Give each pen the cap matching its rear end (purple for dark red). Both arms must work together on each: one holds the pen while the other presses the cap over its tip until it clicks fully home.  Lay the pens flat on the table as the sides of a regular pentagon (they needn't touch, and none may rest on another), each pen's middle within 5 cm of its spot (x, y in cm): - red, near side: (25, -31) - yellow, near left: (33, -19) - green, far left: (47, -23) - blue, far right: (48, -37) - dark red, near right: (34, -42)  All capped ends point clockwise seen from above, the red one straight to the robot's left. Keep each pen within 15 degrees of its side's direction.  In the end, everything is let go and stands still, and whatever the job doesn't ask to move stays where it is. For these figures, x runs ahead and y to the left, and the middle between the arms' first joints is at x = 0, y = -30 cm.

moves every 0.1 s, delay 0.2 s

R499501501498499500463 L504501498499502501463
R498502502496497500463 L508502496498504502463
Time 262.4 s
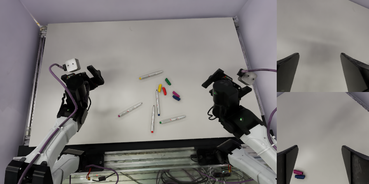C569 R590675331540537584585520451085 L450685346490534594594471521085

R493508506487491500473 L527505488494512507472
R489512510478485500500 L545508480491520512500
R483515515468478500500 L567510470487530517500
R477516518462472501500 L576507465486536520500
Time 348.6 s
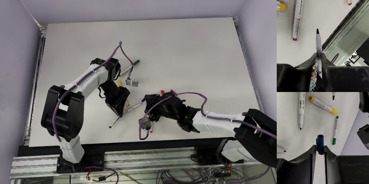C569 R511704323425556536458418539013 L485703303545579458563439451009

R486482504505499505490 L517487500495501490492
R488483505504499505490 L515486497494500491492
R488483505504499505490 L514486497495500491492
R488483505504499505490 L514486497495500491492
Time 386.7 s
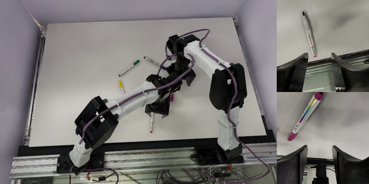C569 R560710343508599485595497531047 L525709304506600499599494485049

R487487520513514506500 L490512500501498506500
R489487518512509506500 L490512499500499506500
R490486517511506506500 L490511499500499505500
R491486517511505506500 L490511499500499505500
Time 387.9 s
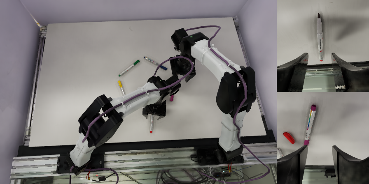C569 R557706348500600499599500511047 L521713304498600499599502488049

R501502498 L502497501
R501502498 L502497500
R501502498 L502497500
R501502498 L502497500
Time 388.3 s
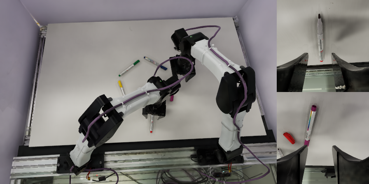C569 R557706348500600499599500511047 L521714304498600500599502488049

R501502498 L501497501
R501502498 L501497501
R501502498 L501497501
R501502499 L501504501500500499488
L501511501500500499488
L501517500500500499491
L500522499
L499520499
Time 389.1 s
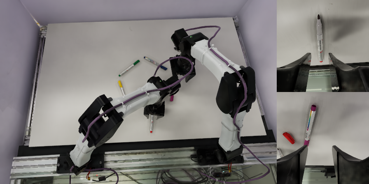C569 R557706348500600499599500511047 L522715305499600501599501488037

L500518499
L499516499
L498514498
L496513497498500503500
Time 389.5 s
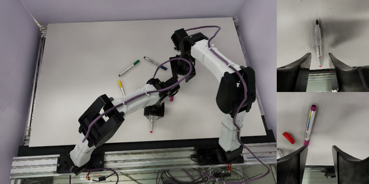C569 R557706348500600499599500511047 L522717305501600502599500488037

L496511496497500503500
L496511496497500503500
L496510497498500503500
L497508497
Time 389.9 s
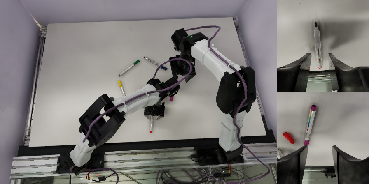C569 R557706348500600499599500511047 L522718305500600501599500488037

L498505498
L499502499
hold
hold
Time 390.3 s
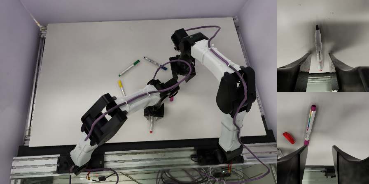C569 R557706348500600499599500511047 L521720304499600500599501488037

hold
hold
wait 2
L500500500500499500464
L500501500500499500464
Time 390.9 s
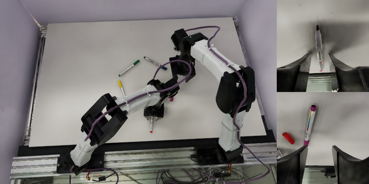C569 R557707348500600498599500511047 L521720304498600500599502488037

L500501500500500500475
L500501500500500500492
L500500499500500500492
L499500500500500500492
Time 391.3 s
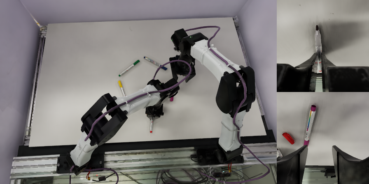C569 R557707348500600498599500511047 L521720304499600500599501489009

L499497499
L499493500
L499479499
L500465500
L502456499500498498492
L506449500501497495492
R499499500 L512454498503490486492
R498499500 L519457495505483477492
R487500494500496500500 L530460494508475466492
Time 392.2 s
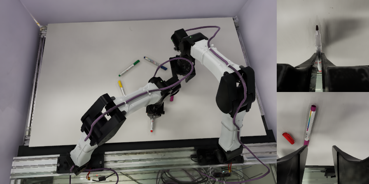C569 R557707348500600498599500511047 L522714304498600499600502491009

R476500488500492500500 L540464495510469458492
R458501478500486500500 L551466500512466453492
R443502468500481500500 L560465504513464449492
R447506469499482500500 L562462507513467450492
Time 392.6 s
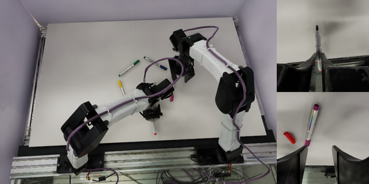C569 R554707347500600498599500514047 L523710300517598506598483512009

R458509473499485500500 L560458511513469452492
R480514485499493500500 L548457520512476461492
R494519494 L536457526511482469492
R501519497 L524458529509488477492
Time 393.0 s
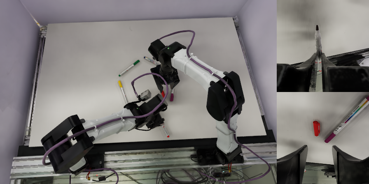C569 R536707337500600498594501534047 L534710297545585526577448537009

R501517497 L515462527508493483492
R501512497 L509466522507496487492
R501508498 L506470518506498490492
R501507497 L506473511505499491492
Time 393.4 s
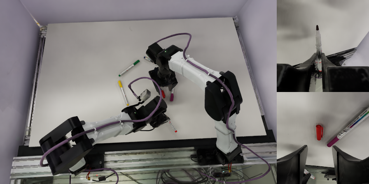C569 R536711337500600498594501534047 L537707302552578534566438541009

R501506497 L507473508505500492492
R502506496 L507473507505500492492
R502506496 L508473507505500492492
R502505496 L508473507505500492492
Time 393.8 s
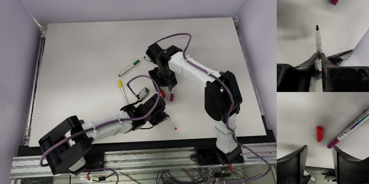C569 R536711337500600499594501534047 L537707303552578535566437542009

R501503498 L507476507505500492492
L506483506503500494492
L504492503502500497492
hold
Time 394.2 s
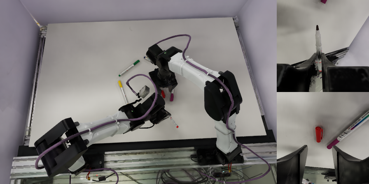C569 R537713336500600498594500534047 L538700305557572538561431539009

hold
L501502499
L501502499
L501502499
L501502499
L501502499
L500502499
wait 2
R499507501500501500488
R497513503500503500488
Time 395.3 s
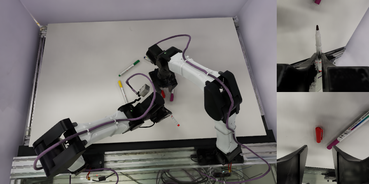C569 R537713336501600498594500534047 L538699306558572539560430539009

R497519503500503500491
R497520503501504500500
R497516503
R497510504
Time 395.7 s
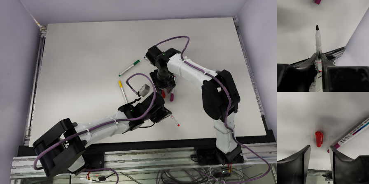C569 R537717336501600496594500533036 L538699306558572539560430539009

R496504505
R497502505
R498500503
R499500502
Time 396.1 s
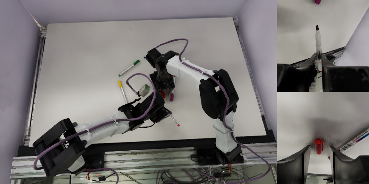C569 R536720336501600497595500532036 L538699306558572539560430539009

R499500502
hold
hold
R500499501500500500464
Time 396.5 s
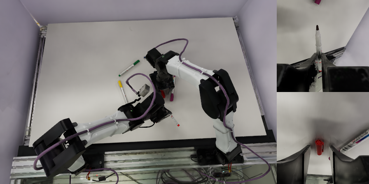C569 R536720337501600497595500531036 L538699306558572539560430539009

R500499501500500500464
R500499501500500500476
R499499501500500500486
R499499501500500500486
